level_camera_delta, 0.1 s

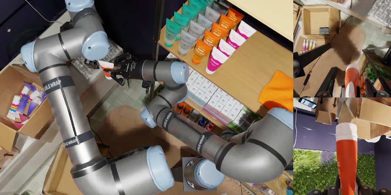R -144 902 417, -90 37 23, -23 5 -97, 25. L -177 862 425, 0 99 -10, 24 10 97, 50. Camera 1463, 1 95 31, 100 -1 0

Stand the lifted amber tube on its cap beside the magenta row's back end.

R575468470498495502475 L424515506496473505505
